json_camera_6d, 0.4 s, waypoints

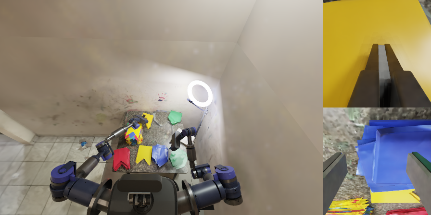R 82 368 1260, -33 56 77, -11 78 -61, 50. L -185 134 1575, 36 1 93, 84 43 -33, 0. Camera 1356, 2 -63 -78
{"right": {"position": [0.082, 0.368, 1.260], "rotation": [0.939, 0.284, 0.194, -0.110, 0.782, -0.614], "gripper": 0.050}, "left": {"position": [-0.185, 0.134, 1.575], "rotation": [0.401, -0.905, -0.143, 0.842, 0.426, -0.331], "gripper": 0.000}}

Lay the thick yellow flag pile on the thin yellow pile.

{"right": {"position": [0.082, 0.368, 1.260], "rotation": [0.939, 0.284, 0.194, -0.109, 0.782, -0.614], "gripper": 0.050}, "left": {"position": [-0.136, 0.140, 1.574], "rotation": [0.410, -0.903, -0.127, 0.840, 0.428, -0.332], "gripper": 0.000}}
